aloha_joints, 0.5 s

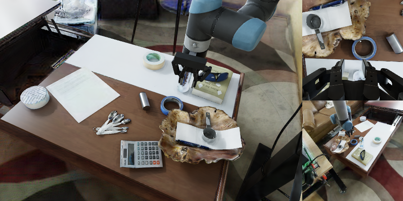R joints -184 -20 107 -177 -90 -109, 531 97 177, 0 0 -100, 97 26 0, 35. Camera 337 610 691, 37 -53 -76, -81 -59 3
[-3.211, -0.351, 1.863, -3.083, -1.576, -1.905, 0.42]

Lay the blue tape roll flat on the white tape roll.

[-3.211, -0.061, 1.635, -3.143, -1.575, -1.902, 0.42]
